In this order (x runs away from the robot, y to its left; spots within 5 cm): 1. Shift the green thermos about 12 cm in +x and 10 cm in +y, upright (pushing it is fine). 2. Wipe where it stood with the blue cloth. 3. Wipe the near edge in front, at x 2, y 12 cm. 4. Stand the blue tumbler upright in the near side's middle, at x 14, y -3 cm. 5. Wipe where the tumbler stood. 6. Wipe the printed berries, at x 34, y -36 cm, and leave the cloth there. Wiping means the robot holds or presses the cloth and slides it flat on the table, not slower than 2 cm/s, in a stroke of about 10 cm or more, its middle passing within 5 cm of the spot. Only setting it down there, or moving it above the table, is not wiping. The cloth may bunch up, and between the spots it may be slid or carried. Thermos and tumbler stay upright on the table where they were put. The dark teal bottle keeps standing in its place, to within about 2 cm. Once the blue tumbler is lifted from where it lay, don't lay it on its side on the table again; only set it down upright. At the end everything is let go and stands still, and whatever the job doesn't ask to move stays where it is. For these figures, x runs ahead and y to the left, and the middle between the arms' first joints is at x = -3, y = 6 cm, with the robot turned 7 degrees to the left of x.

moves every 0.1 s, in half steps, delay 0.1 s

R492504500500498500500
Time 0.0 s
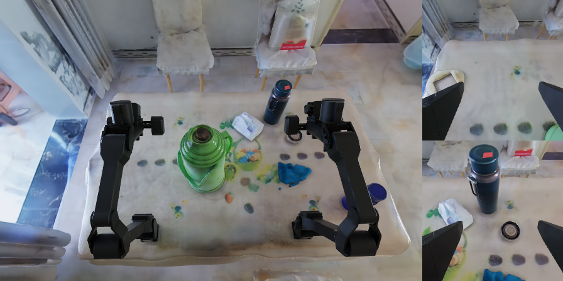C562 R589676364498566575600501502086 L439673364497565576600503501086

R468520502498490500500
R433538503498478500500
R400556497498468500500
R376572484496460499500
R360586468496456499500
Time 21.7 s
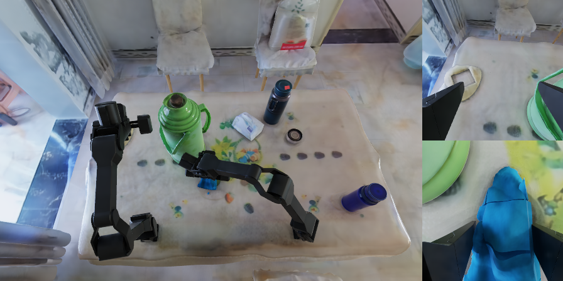C562 R499742337504594533599500487055 L426673363486564575599503515086

R482500478
R481500476
R483500475
R483498475
R485500475
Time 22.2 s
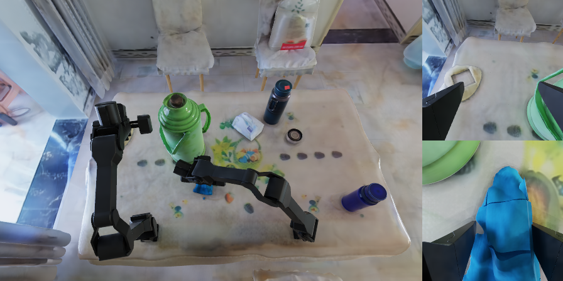C562 R494742331504594534599501487055 L426673363486564575599503515086

R483500475
R484500477
R489500474
R497500472
R501500471
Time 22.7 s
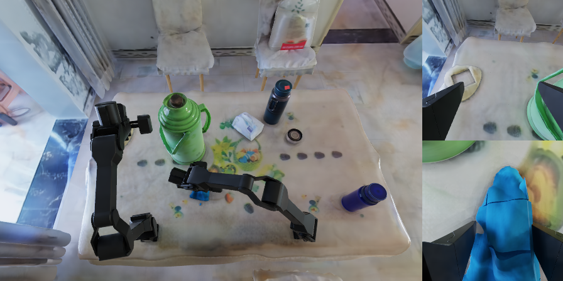C562 R491742324504594534599500487055 L426673363486564575599503515086

R500500469
R501500471
R501500471
R501500471
R501500471
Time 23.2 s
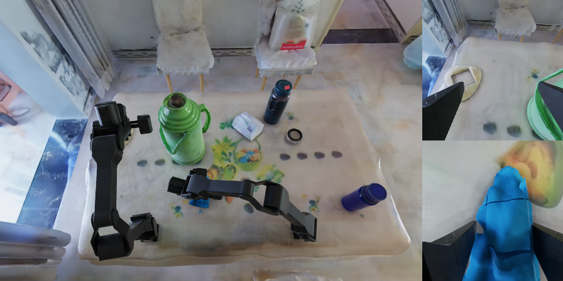C562 R491742317504594534599500487055 L426673363486564575599503515086

R503502470
R505500470
R507500469
R507500471
R505500472
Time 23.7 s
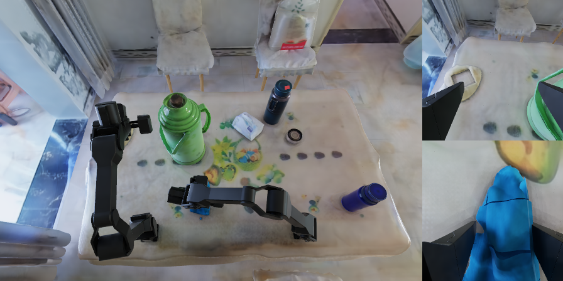C562 R492742309504594534599500487055 L426673363486564575599503515086

R505500472
R505500470
R507500471
R514500476
R522500480
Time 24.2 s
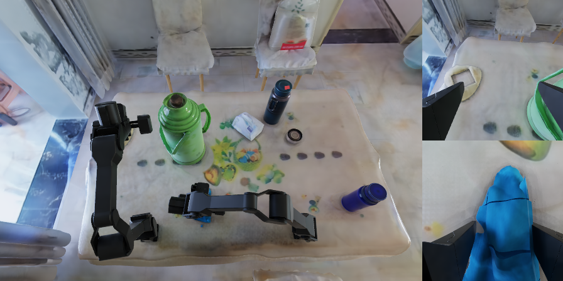C562 R494742303504594534599500487055 L426673363486564575599503515086

R522500482
R524502481
R524500481498500500500
R525500483
R524502481
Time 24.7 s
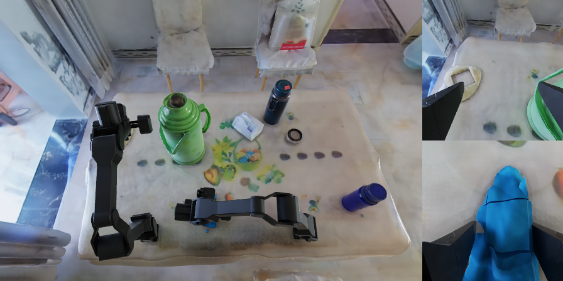C562 R500742298504594534599500487055 L426673363486564575599503515086

R522502482
R526500489
R530500496
R531500498
R531500498
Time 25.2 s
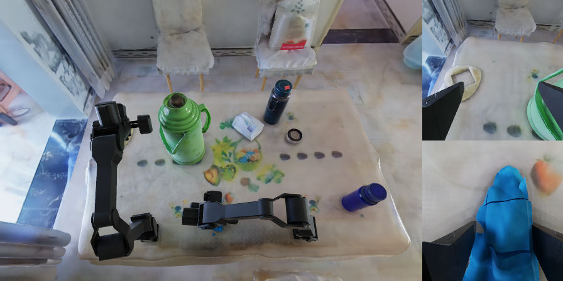C562 R507742295504594534599500487055 L426673363486564575599503515086

R531500498
R529500499
R529502499
R529502499
R528500503
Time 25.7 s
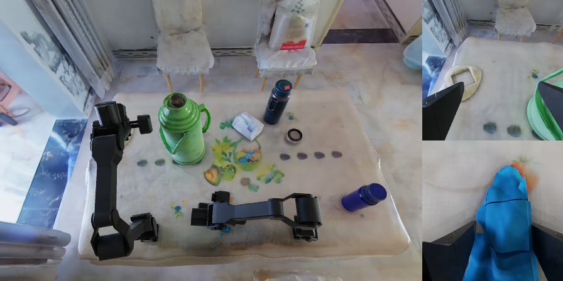C562 R514742295504594534599501487055 L426673363486564575599503515086

R529500507
R530500511
R528500511
R528500511
R528500511
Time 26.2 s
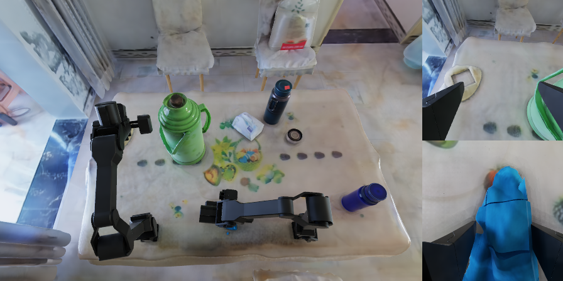C562 R521742297504594534599501487055 L426673363486564575599503515086

R530500511
R527500509
R526500512
R526500514
R527502516
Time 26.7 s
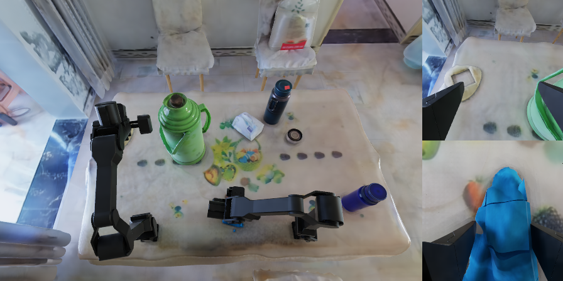C562 R528742300504594534599501487055 L426673363486564575599503515086

R525502516
R525500516
R526500514
R527500516
R525500516
